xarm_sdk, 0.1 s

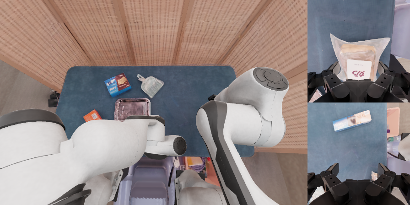R 330 -242 305, -2 0 -100, -100 -1 2, 85. L 189 -15 28, 0 31 -95, -100 2 0, 81. Camera 167 -15 861, 34 5 -94, 12 -99 0
right.set_servo_cartesian([329.7, -241.8, 304.6, 179.0, 0.2, -89.4])
right.set_gripper_position(850)
left.set_servo_cartesian([188.7, -15.5, 28.2, 179.7, 17.9, -91.3])
left.set_gripper_position(812)

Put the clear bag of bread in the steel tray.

left.set_servo_cartesian([187.9, -14.4, 17.0, 180.0, 18.2, -91.1])
left.set_gripper_position(620)
